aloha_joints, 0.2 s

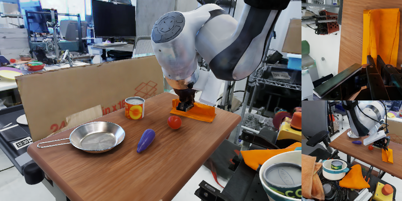R joints 33 41 -37 -124 -60 154 47, 551 -146 53, 15 -70 -70, -18 68 -71, 9. Camera 259 409 300, 60 -71 -38, -74 -67 6
[0.579, 0.708, -0.647, -2.168, -1.042, 2.685, 0.814, 0.10]

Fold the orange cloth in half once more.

[0.593, 0.739, -0.656, -2.162, -1.057, 2.698, 0.867, 0.00]
